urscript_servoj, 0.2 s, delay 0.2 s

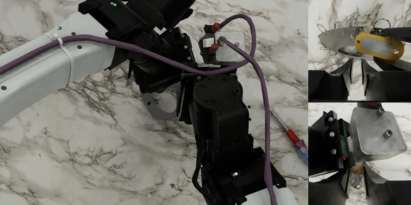R joints 42 111 74 13 14 11, 436 40 132, 82 41 -40, 41 -91 -9, 20. L joints -24 123 104 -48 13 29, 438 99 81, 27 -35 -90, -82 -57 -2, 14. Camera 134 -4 755, 36 14 -92, 37 -93 0
servoj([0.7380, 1.9408, 1.2934, 0.2356, 0.2392, 0.1921]) # right
rq_move(193) # right
servoj([-0.4168, 2.1443, 1.8178, -0.8305, 0.2285, 0.5097]) # left
rq_move(213) # left

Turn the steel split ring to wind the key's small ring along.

servoj([0.7407, 1.9457, 1.2883, 0.2316, 0.2208, 0.1969]) # right
rq_move(255) # right
servoj([-0.3172, 1.9070, 1.3645, -0.2558, 0.5275, 0.4676]) # left
rq_move(215) # left
